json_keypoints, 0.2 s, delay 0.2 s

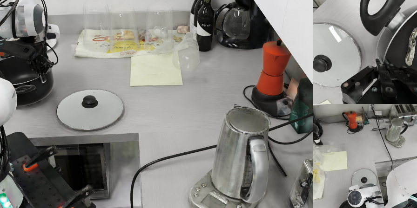R 354 423 104, 0 -3 -100, -34 94 -2, 4. Camera -119 -788 911, 51 62 -60, 77 -64 0
{"arm": {"points": [354.4, 426.3, 223.7, 357.9, 411.7, 104.1, 349.7, 434.5, 103.5]}}

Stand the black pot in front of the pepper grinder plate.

{"arm": {"points": [356.1, 432.7, 208.7, 359.4, 422.4, 88.8, 352.7, 441.3, 88.6]}}
